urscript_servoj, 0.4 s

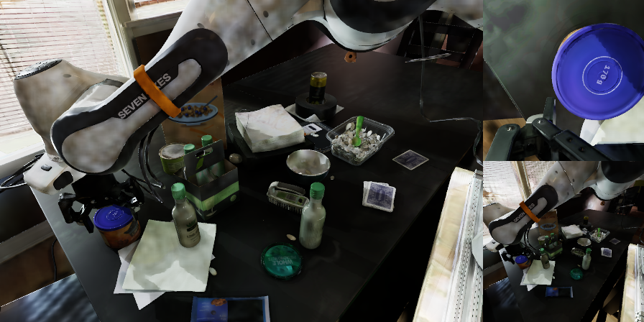R joints 10 66 28 -63 -31 121 -104, 679 346 67, 0 -1 -100, -57 -82 1, 88. Camera 191 501 540, 50 -62 -60, -80 -60 -5
servoj([0.1753, 1.1447, 0.4886, -1.1037, -0.5335, 2.1201, -1.8190])
rq_move(0)

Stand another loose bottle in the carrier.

servoj([0.1032, 0.9530, 0.5396, -1.2976, -0.5090, 2.1069, -1.8124])
rq_move(38)
